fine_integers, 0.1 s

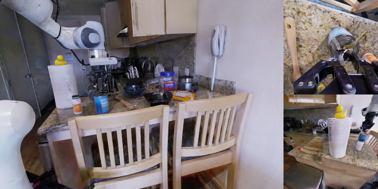R 503 1 143, 1 6 -100, -80 60 2, 32. Camera -165 -552 330, 88 39 -27, 39 -92 -6
50317,78,14294,-13834,27798,707,3222

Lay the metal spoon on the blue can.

50478,211,13297,-13625,27594,443,0
